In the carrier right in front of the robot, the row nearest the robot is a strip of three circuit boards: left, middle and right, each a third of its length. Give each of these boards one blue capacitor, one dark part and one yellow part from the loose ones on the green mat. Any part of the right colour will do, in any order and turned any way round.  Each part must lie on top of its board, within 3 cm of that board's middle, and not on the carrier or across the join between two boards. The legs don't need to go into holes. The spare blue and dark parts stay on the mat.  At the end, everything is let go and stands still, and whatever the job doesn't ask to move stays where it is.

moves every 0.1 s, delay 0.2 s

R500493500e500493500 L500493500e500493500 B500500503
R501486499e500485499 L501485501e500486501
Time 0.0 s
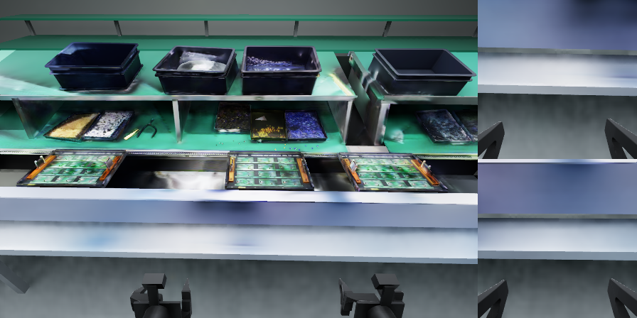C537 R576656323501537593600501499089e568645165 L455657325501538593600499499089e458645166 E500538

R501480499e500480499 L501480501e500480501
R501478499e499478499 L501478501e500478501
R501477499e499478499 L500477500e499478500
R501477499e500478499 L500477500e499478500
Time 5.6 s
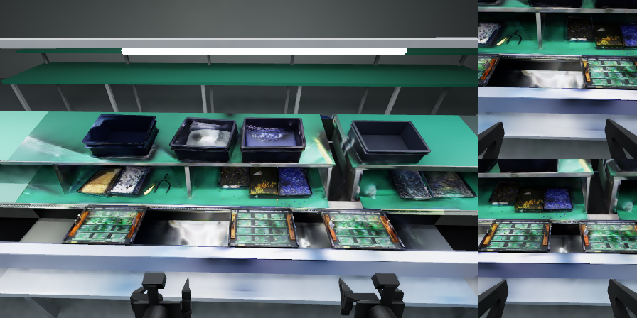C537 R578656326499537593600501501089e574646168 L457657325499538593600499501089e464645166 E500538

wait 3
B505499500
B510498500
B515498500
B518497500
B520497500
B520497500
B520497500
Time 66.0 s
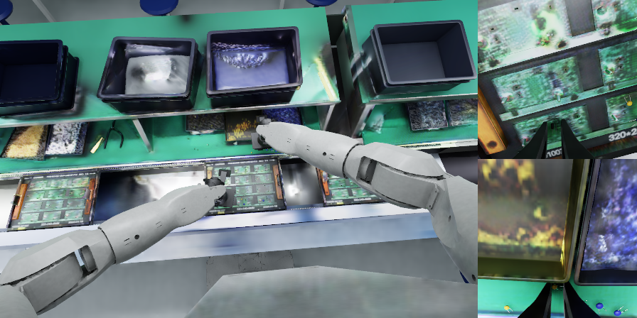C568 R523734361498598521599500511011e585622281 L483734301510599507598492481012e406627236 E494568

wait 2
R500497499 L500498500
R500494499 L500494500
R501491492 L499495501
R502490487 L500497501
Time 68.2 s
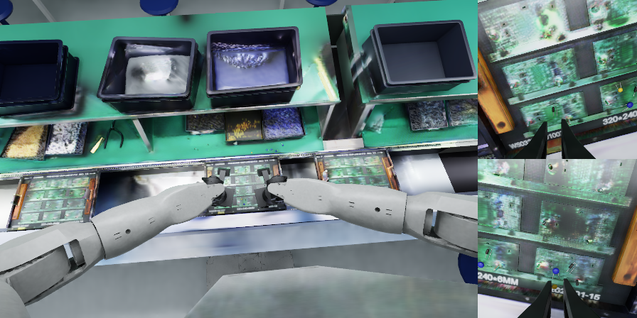C568 R523730300491599507597507522011e616627257 L482729300509599507598492482012e401622240 E494568

R500504498 L500496504
R499502498e500499504 L500498504
R499502498e501498504 L500500501
hold
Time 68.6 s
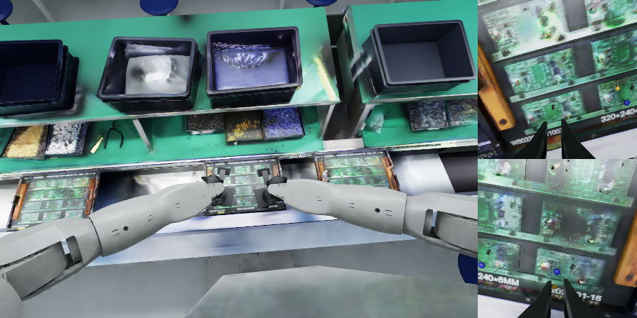C568 R523731300490599508597508522011e616627257 L482728301509599506598492482012e400621242 E494568

R499499503
R499499503
hold
hold
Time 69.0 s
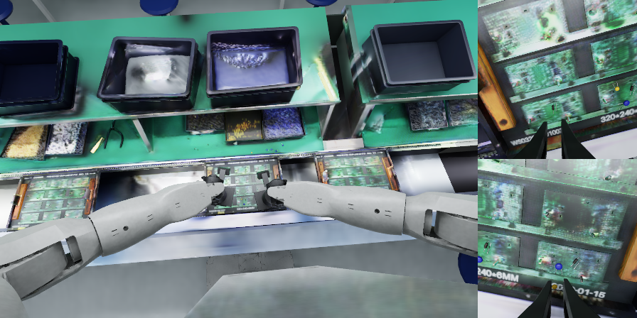C568 R523731298491599507597508522011e616626257 L482728301509599507598492481012e400621242 E494568

hold
R501504499
R502506498499499501490
R503507498
R503508498
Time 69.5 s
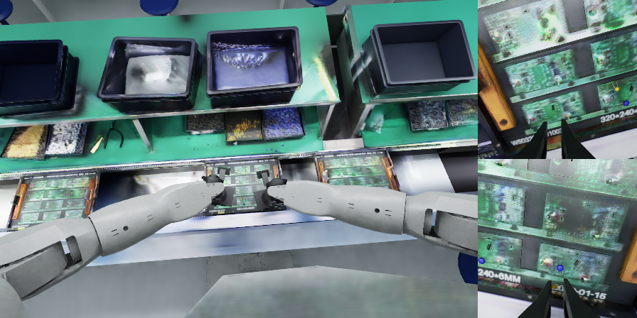C568 R522732299489599507597509522011e616626257 L482728301509599507598492482012e400621242 E494568

R503507498
R502506498
R501504498
R501503498e500499504
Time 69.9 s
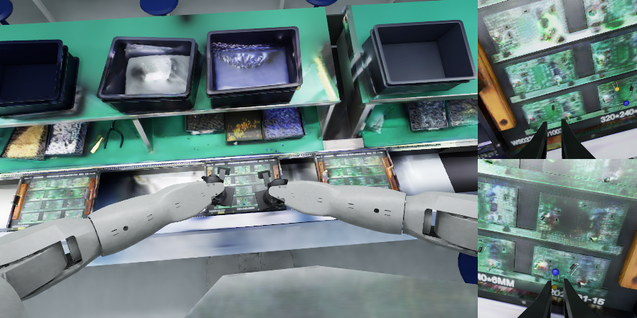C568 R523733299489599506597509522011e616626257 L482728301509599507598492482012e400621242 E494568

R501502499e500499505
hold
R500500503
hold
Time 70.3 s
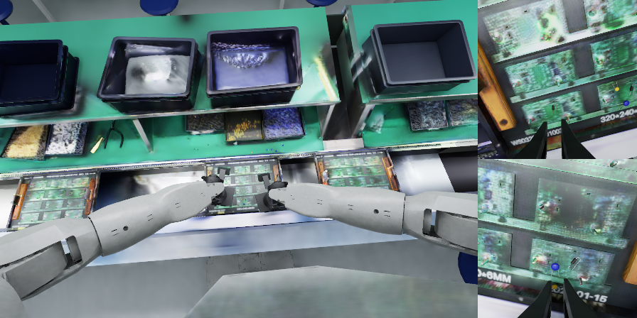C568 R524734297489599506597509523011e616626258 L482728301509599507598492482012e400621242 E494568

R500502499
hold
hold
hold
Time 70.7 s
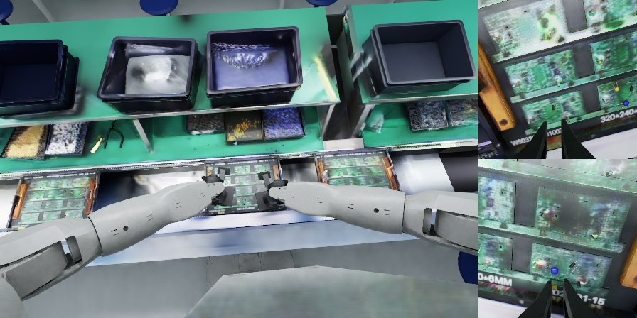C568 R524734298489599506597509523011e616626258 L482728301509599507598492482012e400621242 E494568

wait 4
R500501500500501500514
R500501500500501500507
R500501500500500500505
hold
R500498500
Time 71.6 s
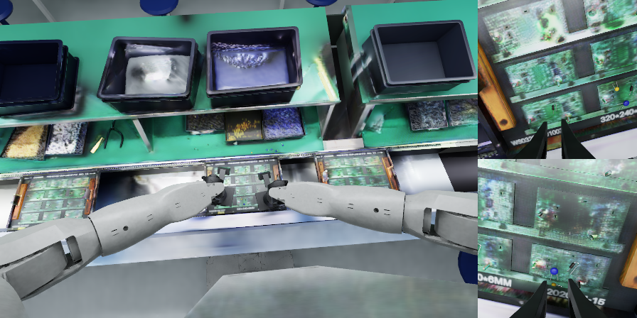C568 R524734298489599506597509522019e616626258 L482728301509599507598492482012e400621242 E494568

R500494500
R500495500 L496495505
R500497500 L493489510500499500500e492491507
R502498502e502496508 L492489528502496501500e499493514
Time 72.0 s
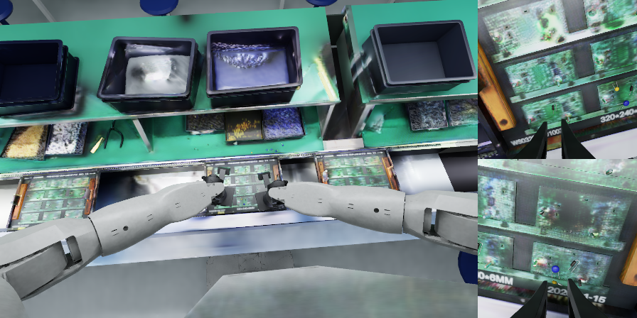C568 R523733297489599506597509522018e616626258 L482728301510599507598492482012e400621243 E494568

R502498502e502495509 L493491547504494502500
R501496505 L509497558505492502500
R500495504 L526502561504491501500
R500496501 L544505557504492500500
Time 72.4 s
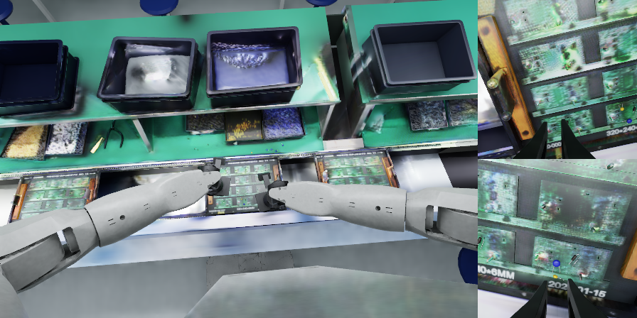C568 R524733297489599506597509523018e617624260 L479724312507599510599494487012e402619247 E494568

R501497501 L551507553504492500500
R501496502 L553509549504492501500
R501496502 L554511548504492502500e571513528
R501496502e502496507 L549510542504492502500e568510524
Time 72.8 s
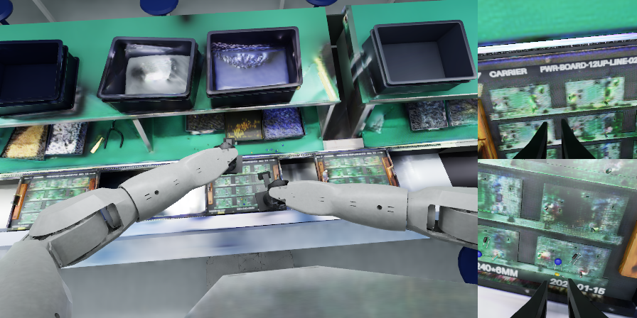C568 R523731297489599506597509523018e618624260 L492726333504599515600497499012e419624258 E494568

R501496502e502495508 L547510537504493501500e565507521
R501495504 L539508528503495501500e553503517
R501496503 L530507520502497500500e541501513
R501497501 L519504513
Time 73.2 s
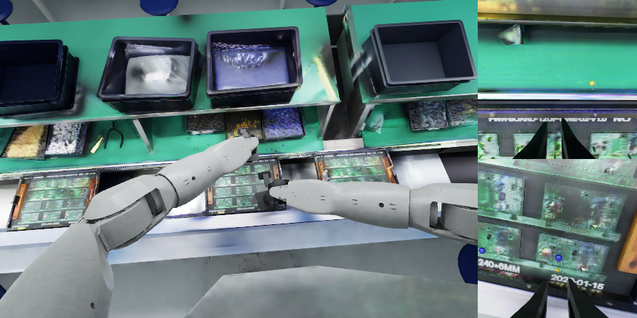C568 R523730297489599506597509523018e618622262 L505730346499598519600499508012e439627265 E494568

R501497500 L509504509
R501496501 L500506507
R501496502 L500505505
R501497503 L501502503
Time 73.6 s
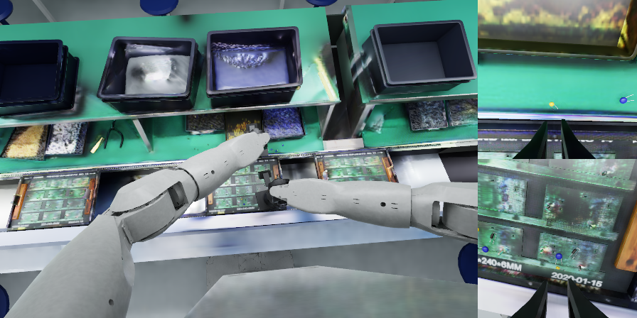C568 R523728297489599506597509523018e619622262 L513732351500598521599498510012e450627268 E494568

R501499502 L505500501
L505500501
L504501501
L503501501
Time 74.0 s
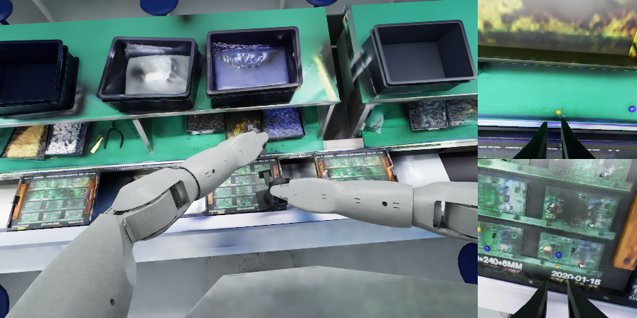C568 R524728297489599506597509523018e619622262 L511732351499598521599499511012e451627268 E494568

hold
hold
hold
hold
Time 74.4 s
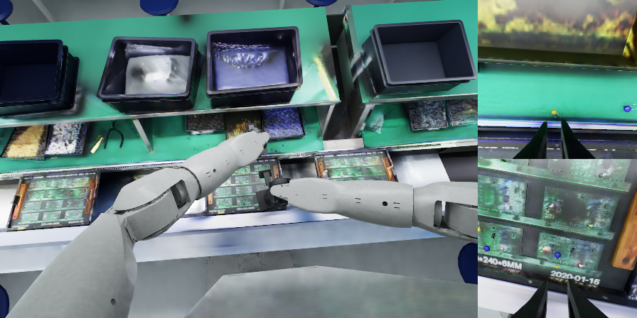C568 R524727297489599506597509523018e619621262 L512732352499598521599498511012e451626268 E494568

hold
L501503502500500500515
L501505504500500501515
L501504503500500501509
L502504503
L501505504
